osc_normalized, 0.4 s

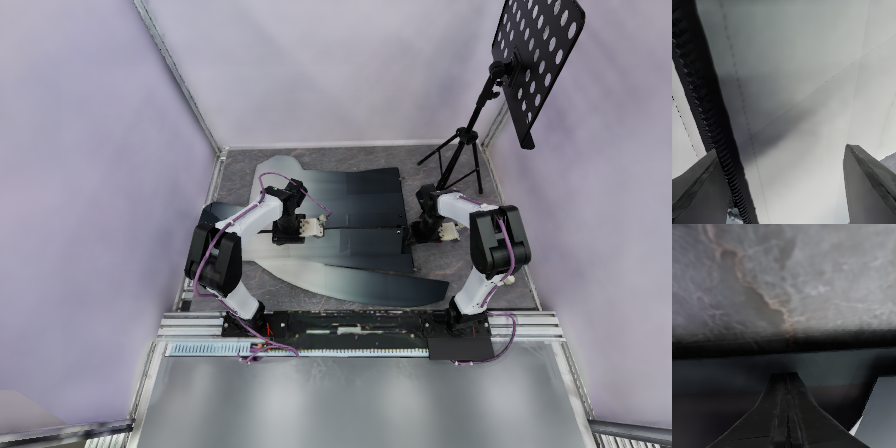R 270 -198 21, -7 7 -99, -100 -4 7, 0. L 275 239 79, 8 5 -100, -100 -1 -8, 45. Camera -174 23 944, 50 3 -87, 1 -100 -3

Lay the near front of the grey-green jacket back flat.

[0.000, 0.000, 0.000, 0.000, 0.000, 0.000, 1.00, 0.079, 0.000, -0.077, -0.005, 0.027, 0.004, -0.39]
